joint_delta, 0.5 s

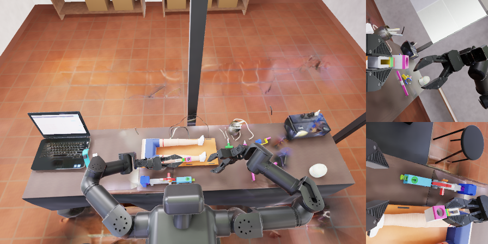R joints -114 -91 113 -135 -42 26 64, 324 -185 195, -5 58 -81, 99 16 5, 56. L joints -92 49 -136 -94 39 -55 -1, 373 -5 184, 11 -99 -4, -88 -8 -47, 18. Camera -82 -1 1339, 53 -2 -84, -4 -100 0

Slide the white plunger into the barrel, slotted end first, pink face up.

R512467471484494460481501 L500500500500500500500486
